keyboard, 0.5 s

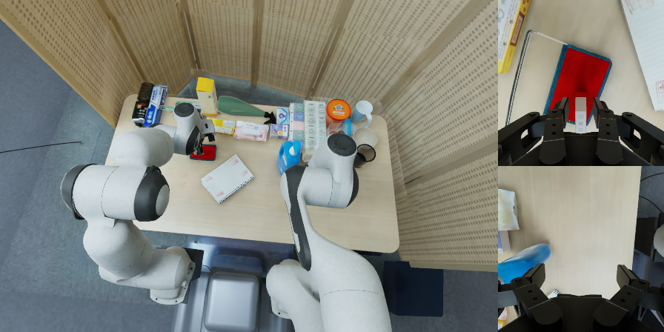R 232 864 240, 1 100 -3, -11 -3 -99, 85. L -211 1084 476, 0 100 -1, 26 -1 -97, 30. Camera 1156, 2 94 34, 100 -2 0

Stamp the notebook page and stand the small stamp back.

L> a12 f11 s4 x1
